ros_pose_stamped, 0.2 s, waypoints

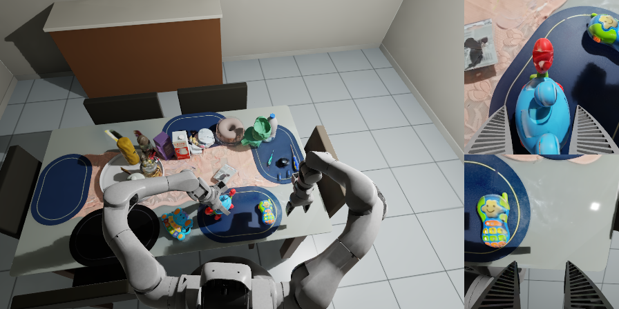R 419 -310 132, -11 -3 -99, 23 -97 0, 80. L 473 64 56, 20 -23 -95, -75 -66 0, 112. Camera -91 -25 1380, 56 3 -83, 4 -100 -1
right_pose: {position: {x: 0.4193, y: -0.3098, z: 0.1322}, orientation: {x: 0.991, y: 0.117, z: -0.058, w: 0.006}}
right_gripper: {position: 0.0798}
left_pose: {position: {x: 0.4728, y: 0.0642, z: 0.0559}, orientation: {x: 0.901, y: -0.405, z: 0.140, w: 0.066}}
left_gripper: {position: 0.1121}

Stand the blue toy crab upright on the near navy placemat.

right_pose: {position: {x: 0.4193, y: -0.3097, z: 0.1323}, orientation: {x: 0.992, y: 0.116, z: -0.057, w: 0.006}}
right_gripper: {position: 0.0818}
left_pose: {position: {x: 0.4747, y: 0.0650, z: 0.0550}, orientation: {x: 0.902, y: -0.402, z: 0.144, w: 0.062}}
left_gripper: {position: 0.1165}
